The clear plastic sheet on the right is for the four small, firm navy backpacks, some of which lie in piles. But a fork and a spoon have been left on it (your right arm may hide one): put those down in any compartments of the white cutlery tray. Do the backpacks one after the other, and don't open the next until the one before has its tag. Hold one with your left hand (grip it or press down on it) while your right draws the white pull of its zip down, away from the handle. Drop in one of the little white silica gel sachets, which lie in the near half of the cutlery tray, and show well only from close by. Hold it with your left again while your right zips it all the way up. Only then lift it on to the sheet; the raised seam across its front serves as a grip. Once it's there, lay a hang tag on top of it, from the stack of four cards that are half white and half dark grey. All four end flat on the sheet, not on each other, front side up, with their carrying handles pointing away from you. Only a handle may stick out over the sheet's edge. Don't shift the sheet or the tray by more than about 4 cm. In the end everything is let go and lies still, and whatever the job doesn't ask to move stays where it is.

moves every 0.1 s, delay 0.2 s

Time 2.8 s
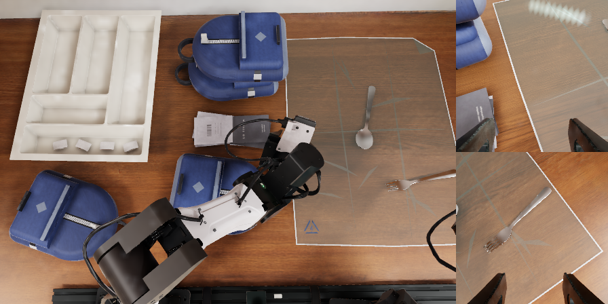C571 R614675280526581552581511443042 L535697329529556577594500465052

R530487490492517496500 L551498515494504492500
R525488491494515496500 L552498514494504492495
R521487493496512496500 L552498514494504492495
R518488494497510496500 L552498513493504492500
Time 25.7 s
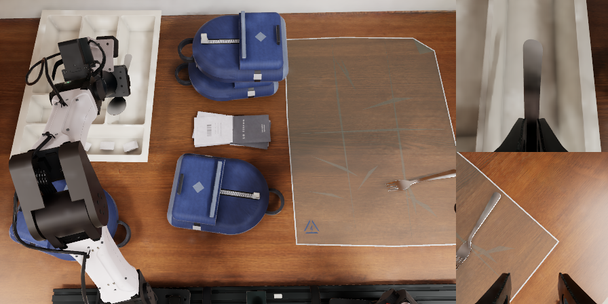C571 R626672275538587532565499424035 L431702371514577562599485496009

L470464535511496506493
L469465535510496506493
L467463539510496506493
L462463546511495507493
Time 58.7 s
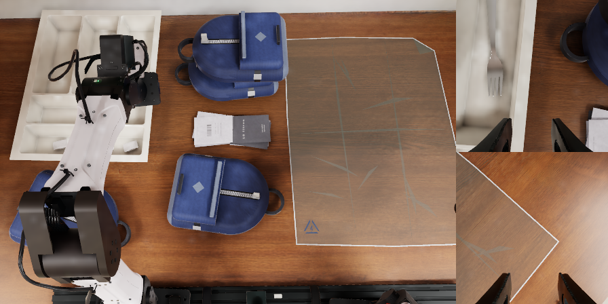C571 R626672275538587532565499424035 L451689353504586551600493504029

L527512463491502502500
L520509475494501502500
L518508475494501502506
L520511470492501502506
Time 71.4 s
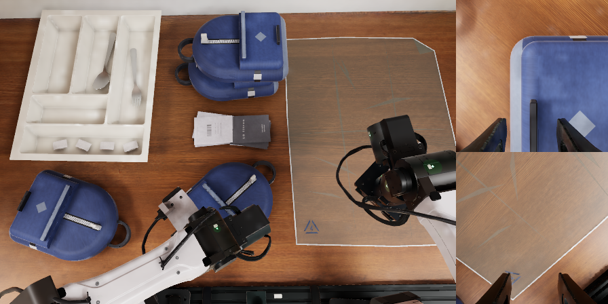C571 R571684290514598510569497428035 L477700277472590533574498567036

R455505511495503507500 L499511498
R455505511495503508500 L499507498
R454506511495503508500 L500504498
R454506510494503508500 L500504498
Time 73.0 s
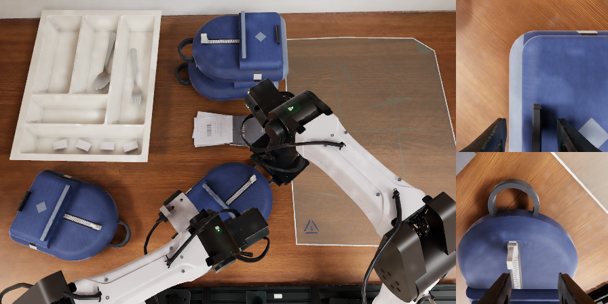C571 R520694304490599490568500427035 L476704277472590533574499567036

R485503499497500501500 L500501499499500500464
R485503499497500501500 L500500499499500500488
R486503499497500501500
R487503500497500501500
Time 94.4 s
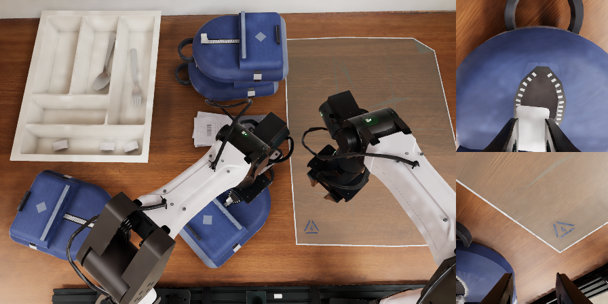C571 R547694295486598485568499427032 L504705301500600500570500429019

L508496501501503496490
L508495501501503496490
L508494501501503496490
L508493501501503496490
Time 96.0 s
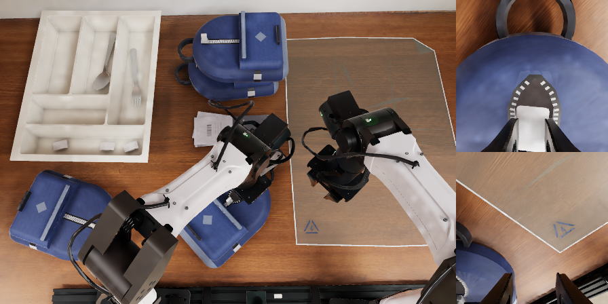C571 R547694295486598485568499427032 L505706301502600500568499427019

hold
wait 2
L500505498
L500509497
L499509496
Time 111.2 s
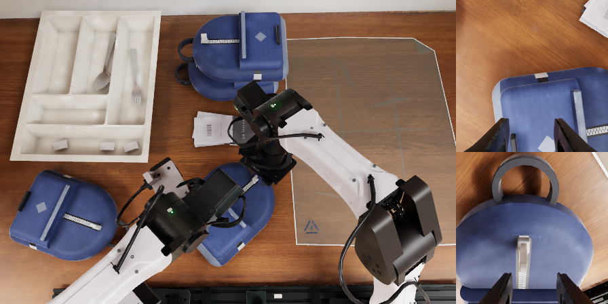C571 R515699303488597481574496433033 L473687291486589543583488554032

R490480504511480503500 L472494534505521511505
R491480505511480503500 L473495532505521510500
R491479505511480503500 L475495531505521510500
R491478505512480503500 L476496531505521510500
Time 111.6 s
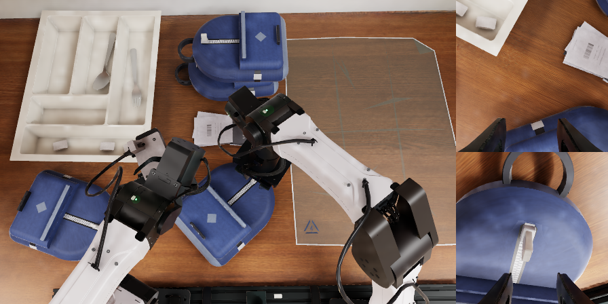C571 R513699301490598482585499447033 L465683306489583554591487539037

R491478505512480503500 L478497531505520510500
R491477505512480504500 L479498531504520510500
R491477505511480504500 L480498532504519509500
R491478505511480504500 L482495533506518508500
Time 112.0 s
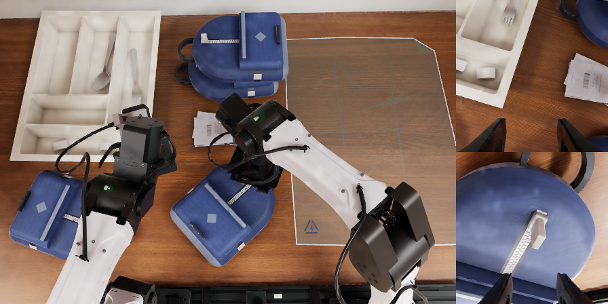C571 R510699299493598483593501464033 L457679318494577563597490522037

R489478504511478503500 L485490531507516507500
R488477503512475503500 L488487529507514506500
R486476502512473504505 L493488520506509504500
R486476502512472504505 L496491512504505503500
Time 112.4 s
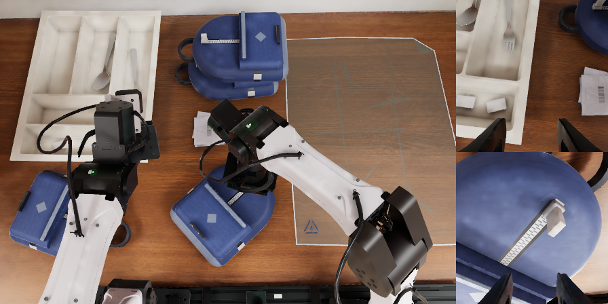C571 R508699297495599485599503484033 L450680327498575567600497506037

R486475502512471504500 L498492507503502502500
R486475503512471503500 L496492507503500501500
R486475502512471503500 L495492507503499501500
R486476503511471503500 L495492507503498500500
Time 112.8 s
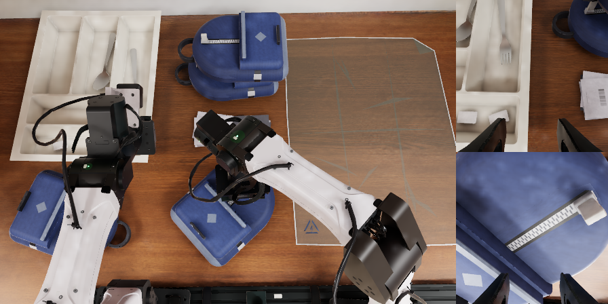C571 R504698294498599488599503511037 L450679330502574568600499498037

R487477502510471503500 L496494505503498500500
R487477504510473503500 L497496503
R489480505509479503500 L498499501
R490481506508481503500 L498499501
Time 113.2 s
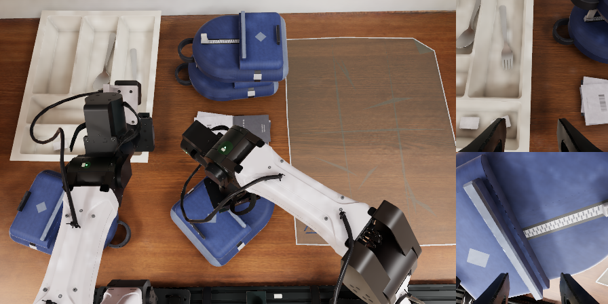C571 R501696291500600492592503538037 L450677331501572569600499499037

R490482505508482502500
R489481505508482502500
R490483506507486502500
R491485506506487502500
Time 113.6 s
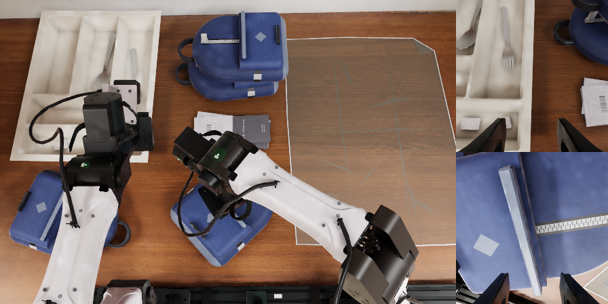C571 R498695289502600495584502555037 L449677331501572570600499499037

R492486507506488502500
R493488507506491502500
R494489508505494502500
R495489508505496502500
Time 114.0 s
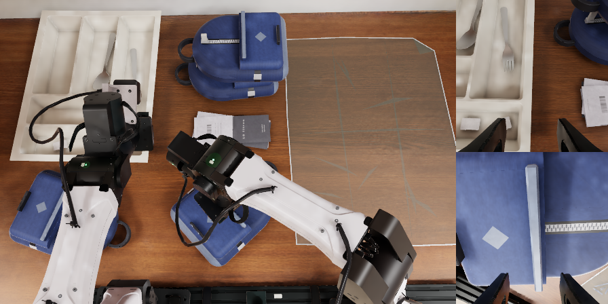C571 R497694288502600496577501564037 L449677331501572570600499499037

R495489509505497502500
R495489508504498502500
R496491507504499502500
R498494504
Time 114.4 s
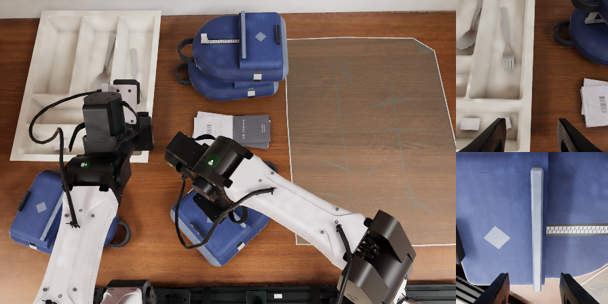C571 R496693289502600498574500567037 L449677331501572570600499499037

R499497502
R499497501
R499498500
hold
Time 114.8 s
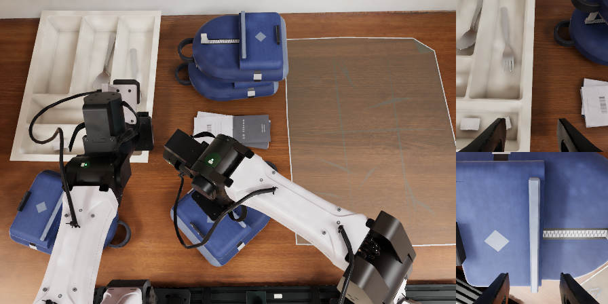C571 R496691290501600501574499567037 L449677331501572570600499499037

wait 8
R500505500
R500511500
R500519501
R501523500
R502522500
R503520499498501499500
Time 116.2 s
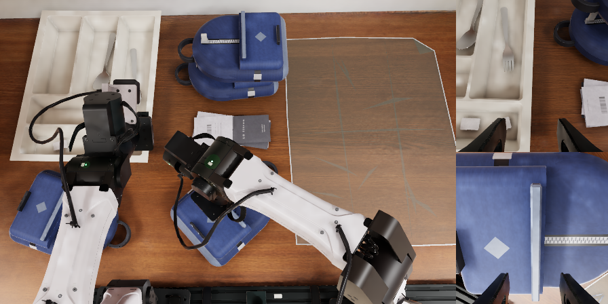C571 R495694291500600502574499568037 L449677331501572570600499499037

R503519499
R503517500
R503516500
R503517500
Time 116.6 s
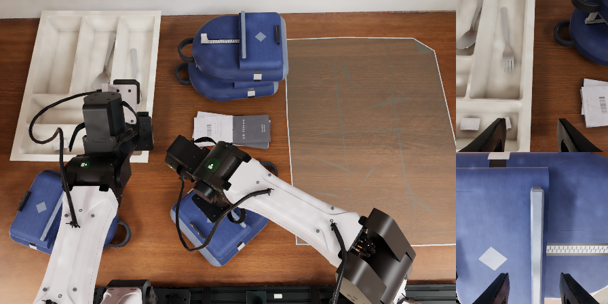C571 R495698291500600502574499568037 L449677332501572570600499499037

R503519500
R503520500498501498500
R504517499498501498500
R504515499497501498500
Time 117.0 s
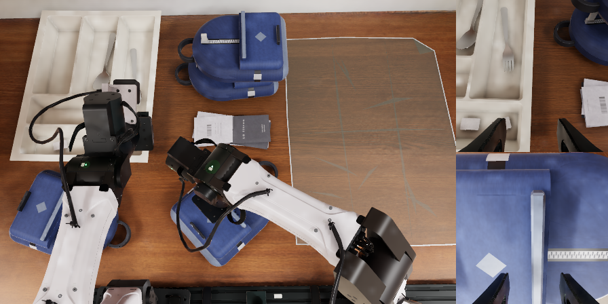C571 R494700291499600502574499568037 L449677332501572570600499499037

R504514499498501498500
R503513500498501498500
R503513500498501498500
R503512500498501498500
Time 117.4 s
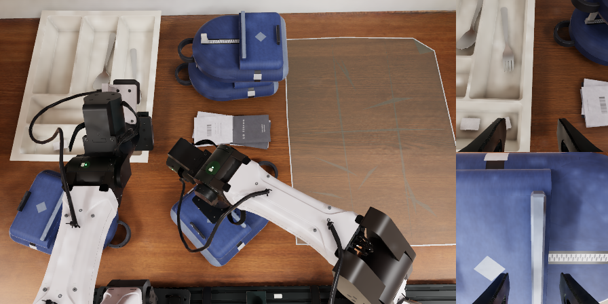C571 R495701291499600502574499568037 L449677332501572570600499499037

R503512500498501498500
R503510500498501498500
R502508499
R501504500
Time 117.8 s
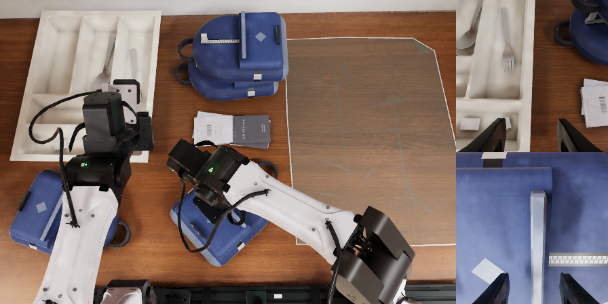C571 R495702290500600502574499568037 L449677332501572570600499499037

hold
hold
hold
R500500500500500500463
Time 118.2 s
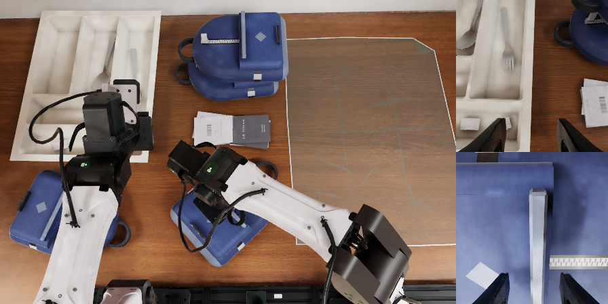C571 R495704290501600501574499568037 L449677332501572570600499499037

R500500501500500500463
R500500500500500500487
R500500500500500500492
R500500500500500500492
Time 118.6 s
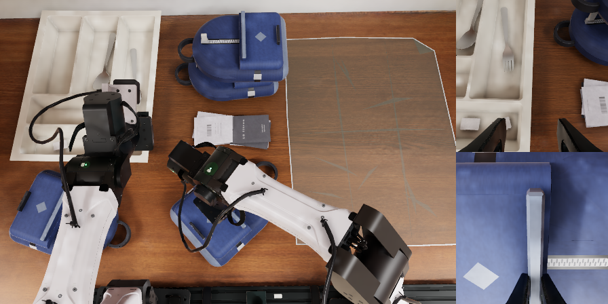C571 R495704290501600501574498567009 L449677332501572570600499499037

R500500500500500500492
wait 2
R500490500501499500492
R500481500501497500492
R507470506503494500492
R512459513505491501492
R512456518507490504492
R520457525510490505492
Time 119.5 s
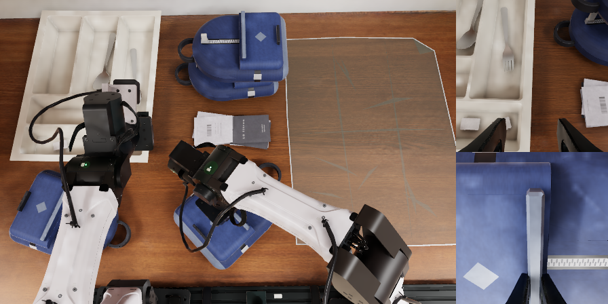C571 R498702289505600499572498569009 L449677332501572570600499499037

R526459529511490505492
R534463529510489504492
R529472520508490502492
R529477517507489501492 L504500504
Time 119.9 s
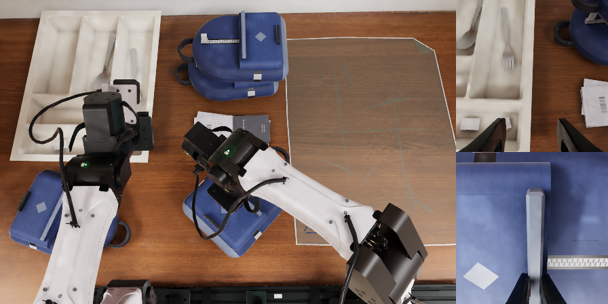C571 R504696296503600502568496573009 L449677332501572570600499499037

R531477519507489501492 L509499508
R535475523508488502492 L513498512
R527475520509491502492 L511497509
R527475519509490501492 L517496515
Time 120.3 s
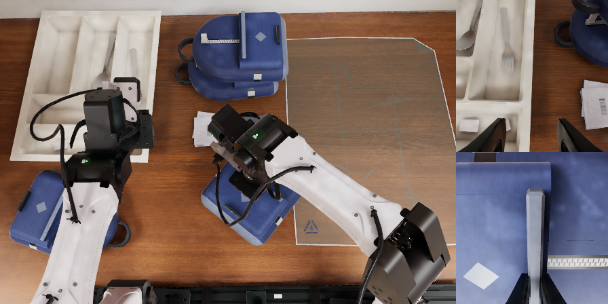C571 R514694302504600504563494578009 L450677333501572570600499499037

R530476519508489501492 L524495522
R535475522508488501492 L530495528501499500500
R529476518508490501492 L521497519
R527476518509489500492 L520496519
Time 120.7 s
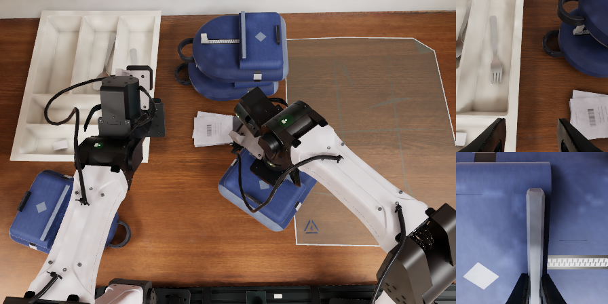C571 R524691309503600508558492581009 L456676339503572570600499498037

R530476519509489500492 L523494523502498500500
R535476522509488500492 L530494528
R529476517508490500492 L522498519
R528477516508489499492 L522497520
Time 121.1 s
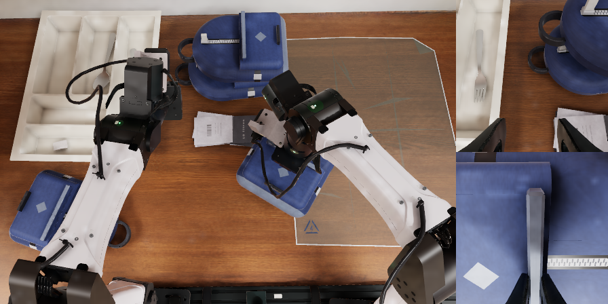C571 R533689315503599511552489585009 L464674347503571571600498498037

R529476518508489499492 L524495523
R534474523509488500492 L531495527501498500500
R526474519509490500492 L523500517
R525473521510489500492 L522501517
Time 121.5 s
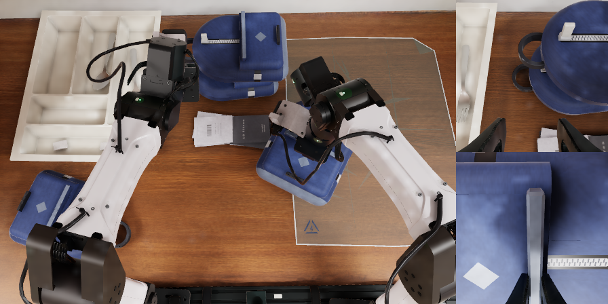C571 R544689320503599513546487588009 L472672356503569572600497498037

R527471525511489500492 L524498521
R532469530512488500492 L531496527
R524471525511490500492 L524500517
R522474524510489500492 L523500517500498501500
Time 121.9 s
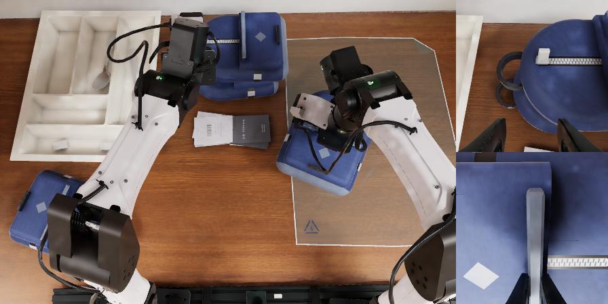C571 R554688326504599516540484590009 L480671365503569572600497498037

R524477525509489500492 L525499520
R530477530510488499492 L531497527501499501500
R524480524508491499492 L524502517
R523482523507490499492 L523502517
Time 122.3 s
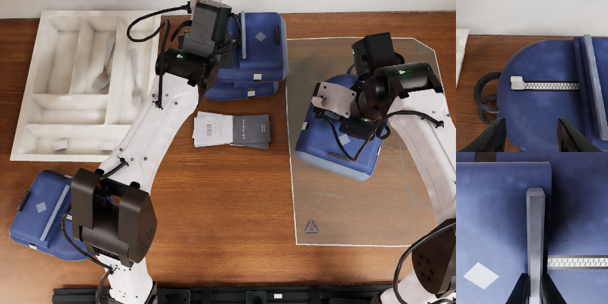C571 R564684332503598522534479592009 L488669373503568573600497499037

R525481525508489499492 L525500519499498501500
R531481529508488498492 L532498526
R524481524508490498492 L526503516
R523481524508490498492 L519504511
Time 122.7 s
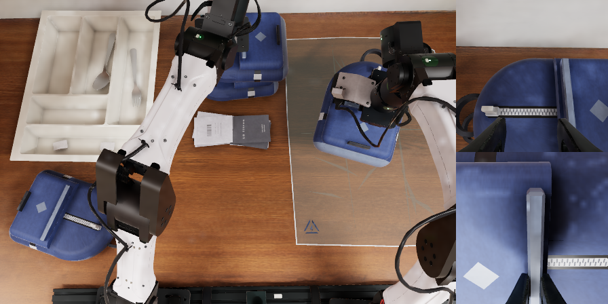C571 R574683338503597524528476593009 L496667381503568573600497499037

R525480526508489499492 L514503508500499501500
R532479530509489498492 L515501510
R525481522508491498492 L513504505
R524482521507490498492 L510508501
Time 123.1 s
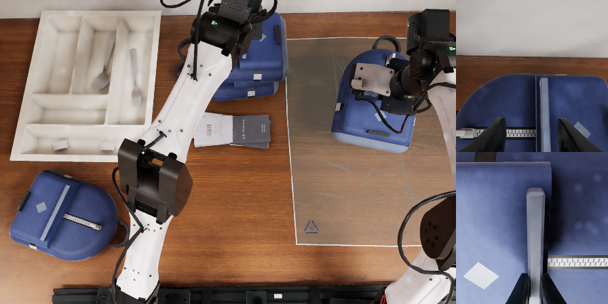C571 R584683345503596528521472594009 L502666386504567574600496499037

R525480524508489498492 L507509498
R531479528508488497492 L505507497
R524482519506491498492 L505507497
R524482520507490497492 L505507497
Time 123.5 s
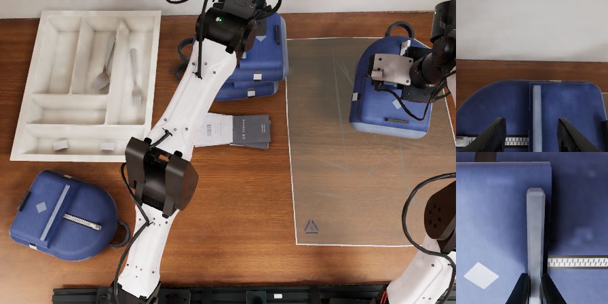C571 R593682352503595532514468594009 L503666388504567574600495499037

R525481522507489497492 L505508497
R531480526508489497492 L503506498
R525482519507491497492 L500503499
R517497514504492499492 L499503499
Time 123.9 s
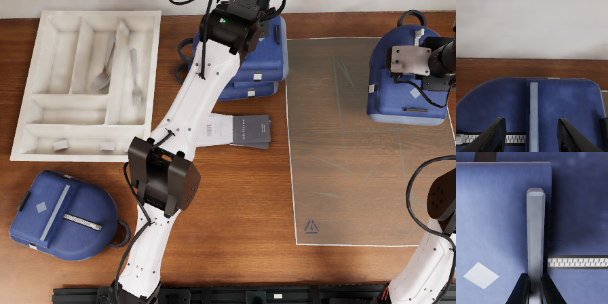C571 R603682358503594534507465594009 L505667387503567574600497499037

R510509511502493500492 L499503500
R507517512500493501492 L499503500
R506522509500495501504 L499503500
R504520508501496500500 L499502500
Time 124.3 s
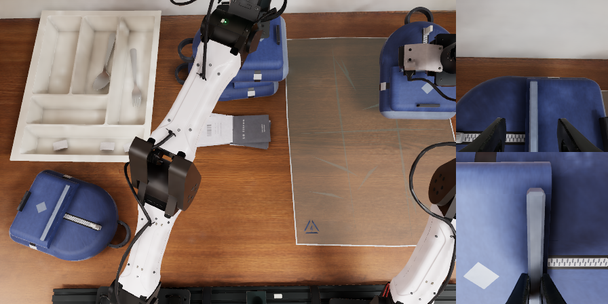C571 R610687362502594534502466594009 L505667387502567574600497499037

R501508505502497500500 L499502500
R498506503501498501507 L499502500
R498506506 L500502500
R498507510 L499502500
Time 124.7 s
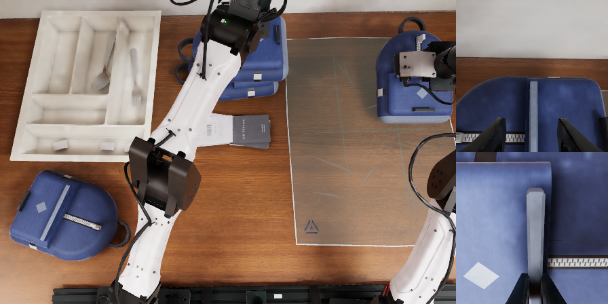C571 R611695364501595532500468595009 L505667387502567574600497499037

R498508512 L500502500
R497502511
R497503511
R497503510
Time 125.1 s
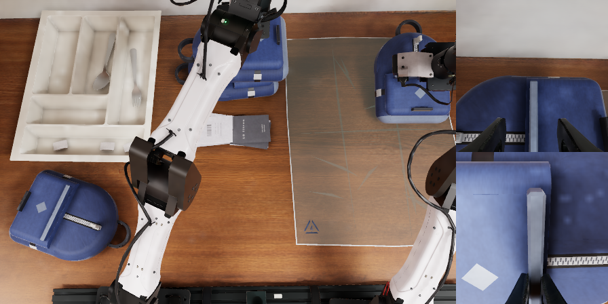C571 R612699366501595532500468595010 L505667387502568574600497499037

R498504511
R498503509
R498504508
R497505508
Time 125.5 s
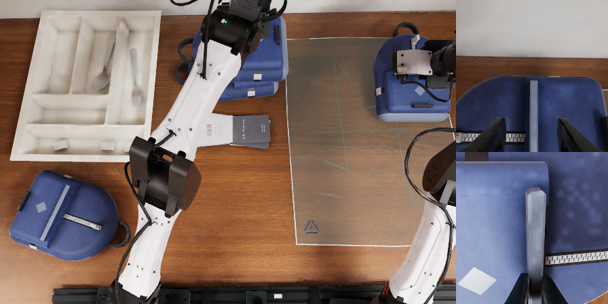C571 R612700368501594533501467594010 L505668387502568574600497500037

R496506509
R496505508
R496504506
R496502504
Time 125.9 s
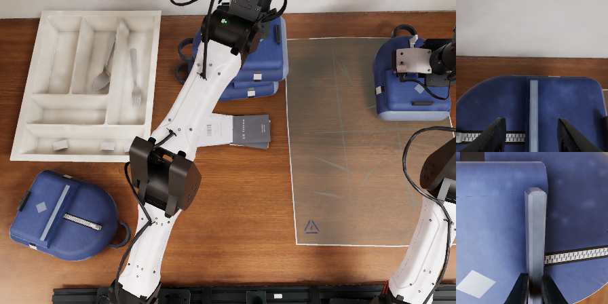C571 R613701370501594533501467594010 L505668387502568573600497500037

R496502504
R496502503
R496501503
R496501502
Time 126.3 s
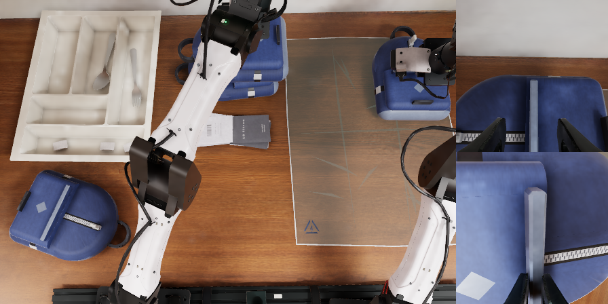C571 R613702371501594533501467594011 L505668387502568573600497500037

R496501502
R496500501
R496500501
R497500501
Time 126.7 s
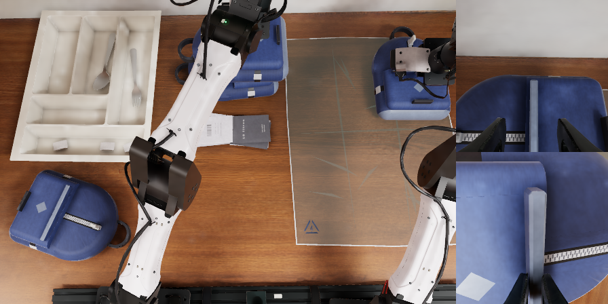C571 R613702371501594533501467594011 L505668387502568573600497500037

R497500501
R498500501
hold
hold
hold
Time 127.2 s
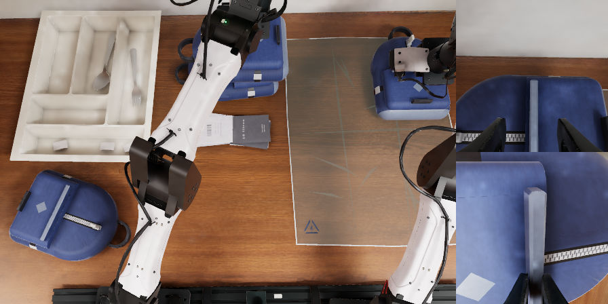C571 R612702371501594533499467594011 L505668387502568573600497500037

hold
L500506499
L501513499498500500500
L500520498497499501500
L501516498498499501500
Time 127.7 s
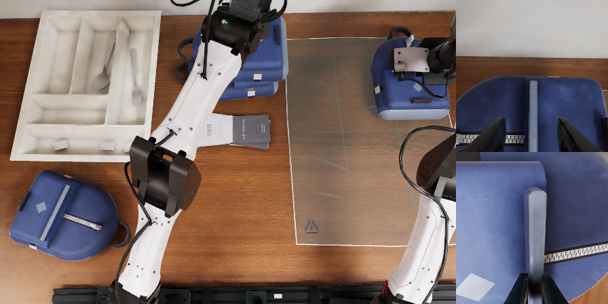C571 R612702372501594533499467594011 L505669387502568573600497500037

L501520498
L501516498498499500500
L501513498
L501507499
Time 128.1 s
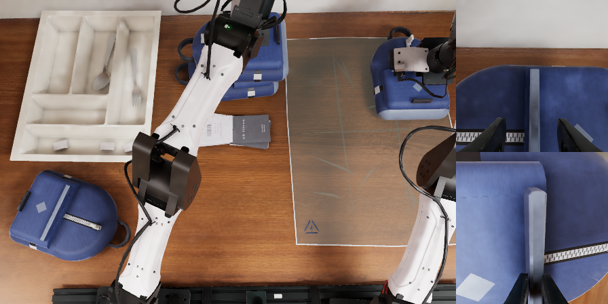C571 R612702372501594533499467594011 L505676387501570571600499500037

L501509499
L501508499
L501508498
L501507498
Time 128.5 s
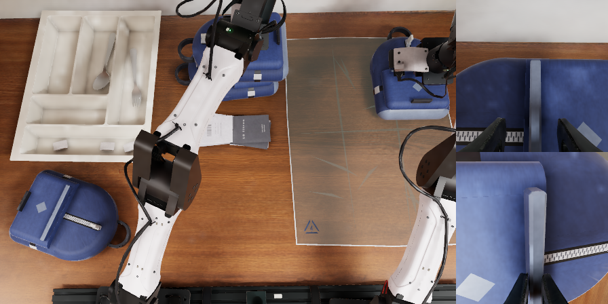C571 R612702372501594533499467594011 L505679387501571570600499500037

L501503498
L501496498
L500496497
L500496497
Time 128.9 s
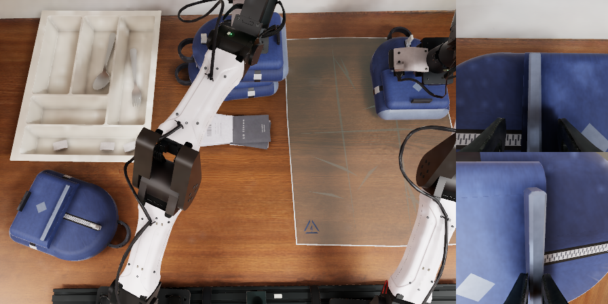C571 R612702372501594533499467594011 L505683387501571570600499500037

L500496497
L500496497
L500497497
L500496497
L500497497
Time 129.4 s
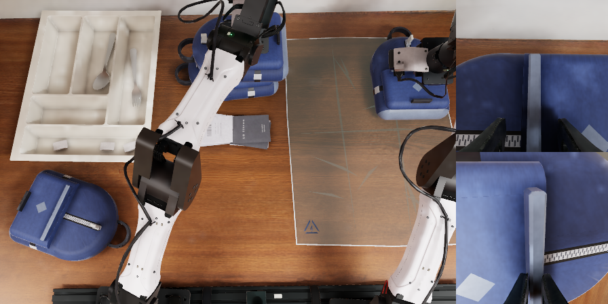C571 R612702372501594533499467594011 L505683388501571570600499500037

L500497497
L500496498
L501496499
L500497499
